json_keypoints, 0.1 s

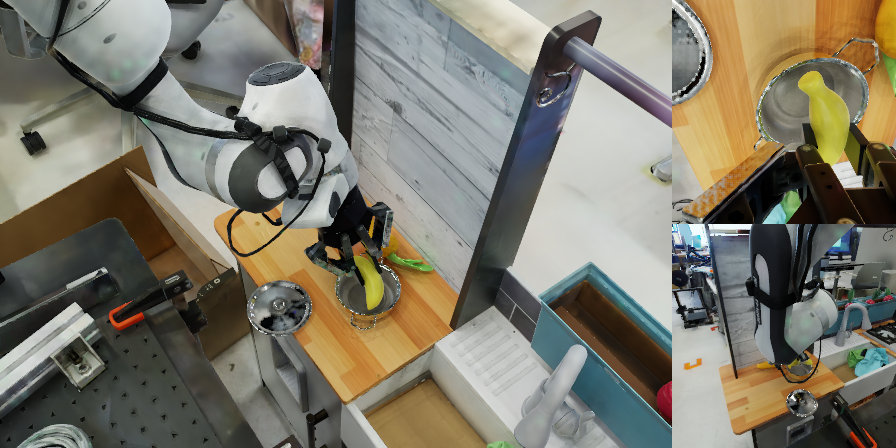R 597 84 71, 18 -32 -93, 98 -1 20, 23. Camera 260 -361 884, 33 52 -78, 84 -54 0
{"arm": {"points": [575.3, 121.6, 182.7, 576.0, 83.7, 66.8, 618.5, 83.4, 75.3]}}

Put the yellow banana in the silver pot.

{"arm": {"points": [566.0, 121.7, 168.2, 579.3, 85.9, 54.0, 599.2, 85.9, 58.1]}}
